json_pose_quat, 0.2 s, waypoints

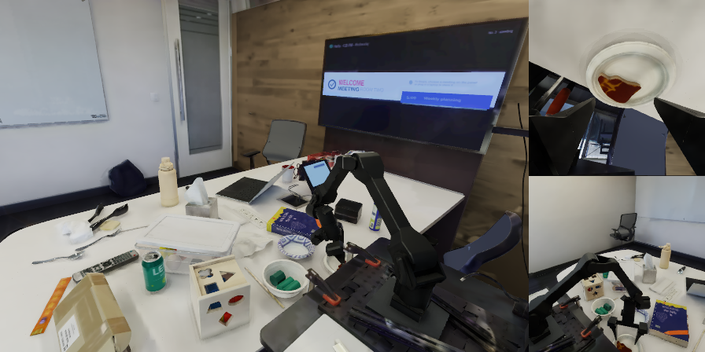R 281 -211 59, -41 -22 -89, 54 -84 -4, 86. Camera -87 566 659, 67 -65 -35, -68 -73 4
{"arm": {"position": [0.281, -0.211, 0.059], "rotation": [0.048, 0.931, 0.276, -0.235], "gripper": 0.086}}

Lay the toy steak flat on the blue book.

{"arm": {"position": [0.274, -0.211, 0.036], "rotation": [0.050, 0.932, 0.272, -0.234]}}
